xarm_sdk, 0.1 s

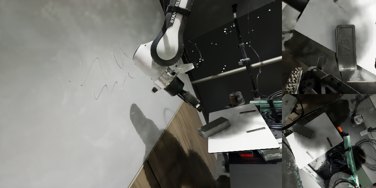R 403 56 177, -34 -23 -91, -58 82 1, 88. Camera 218 609 435, 60 -78 -18, -76 -49 -42
arm.set_servo_cartesian([402.9, 56.4, 176.6, 179.7, -24.1, -144.8])
arm.set_gripper_position(850)

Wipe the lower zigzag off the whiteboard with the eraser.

arm.set_servo_cartesian([401.1, 59.7, 181.4, 178.2, -24.4, -143.9])
